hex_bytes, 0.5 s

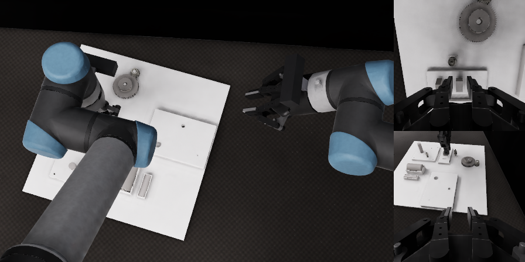R 118 962 345, -69 71 12, 17 0 99, 27. L -227 1061 352, 0 100 0, 96 0 -29, 24. Camera 1111, 0 96 28, 100 0 0

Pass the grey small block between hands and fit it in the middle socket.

800800800800800800ADF8057FE804800800800B70
